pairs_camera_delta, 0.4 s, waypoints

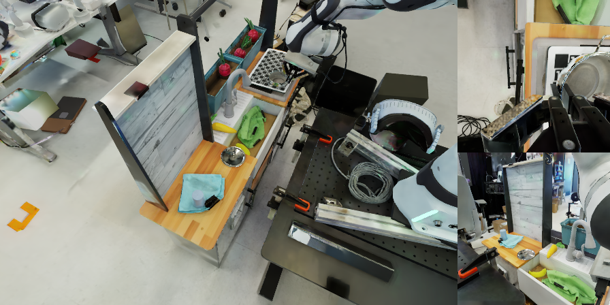R 274 -332 1163, -19 50 84, -90 -44 6, 7. Camera 854, 0 -56 -83

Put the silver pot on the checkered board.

position x=-2 y=-5 z=+13 rotation rx=+1.5 ry=+0.1 rz=+0.4 grip=+28
